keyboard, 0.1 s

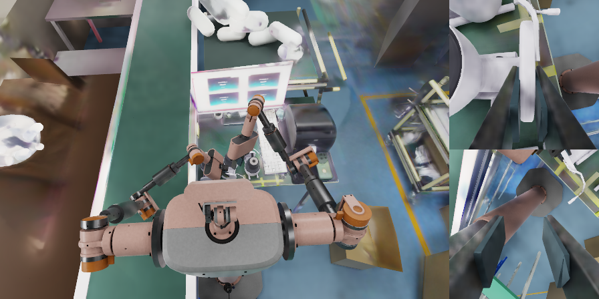R 28 1018 509, -22 91 -35, 69 40 61, 31. L -21 1236 559, 52 85 -7, -15 1 -99, 8. Camera 1309, -2 87 50, 100 3 0

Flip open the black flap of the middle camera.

L> f1 x8
